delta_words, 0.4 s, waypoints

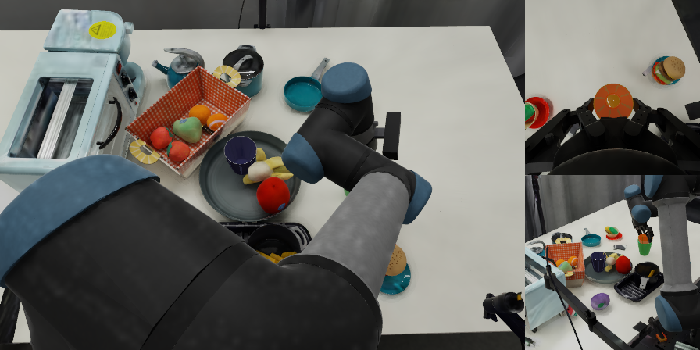R 230 709 370, 33 94 -8, -24 0 -97, 76. Camera 811, 0 89 46, 100 0 0

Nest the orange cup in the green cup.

R left 1 down 2 near 1 tipaway 0 close 40
